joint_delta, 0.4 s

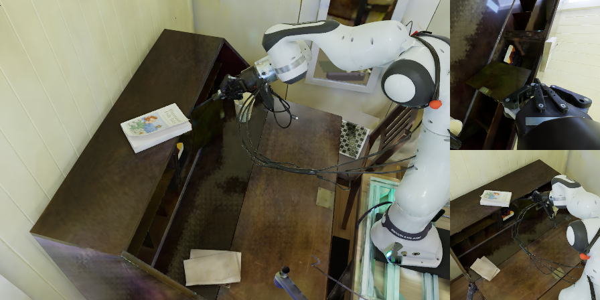R joints -34 15 6 -113 86 131 -37, 686 -204 267, 79 43 -43, 31 33 89, 0. Camera 378 709 1137, 18 -61 -77, -96 -29 0

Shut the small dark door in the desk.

R492613448704273389684501
